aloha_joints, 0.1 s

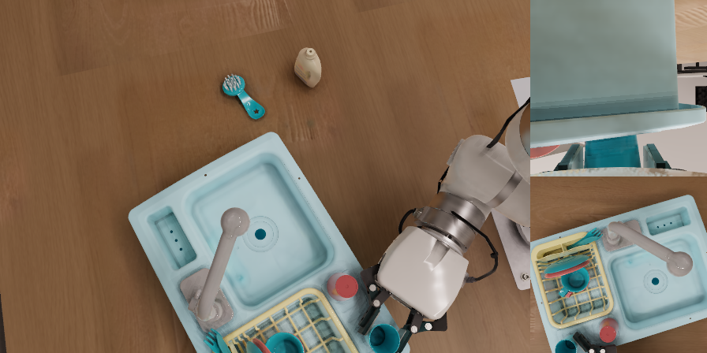R joints -14 16 -5 12 115 93 -2, 357 124 130, 70 71 0, -71 70 0, 38. Camera 504 35 832, -4 -23 -97, -99 17 0
[-0.252, 0.279, -0.088, 0.216, 2.012, 1.616, -0.042, 0.43]

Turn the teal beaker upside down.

[-0.253, 0.273, -0.089, 0.218, 2.011, 1.613, -0.036, 0.00]
